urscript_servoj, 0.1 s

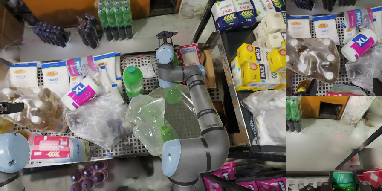R joints 93 -33 54 -148 -103 -6, 954 -122 121, 60 -20 -78, 0 -97 25, 31. L joints 102 -90 73 -93 -94 11, 524 481 494, 34 0 -94, 1 -100 0, 87. Camera 365 46 1082, 29 -1 -96, -3 -100 0
servoj([1.6274, -0.5778, 0.9415, -2.5750, -1.8058, -0.1065]) # right
rq_move(164) # right
servoj([1.7820, -1.5700, 1.2800, -1.6237, -1.6389, 0.1900]) # left
rq_move(1) # left

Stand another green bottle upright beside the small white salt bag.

servoj([1.5744, -0.7142, 1.1534, -2.9394, -1.5870, -0.0936]) # right
rq_move(255) # right
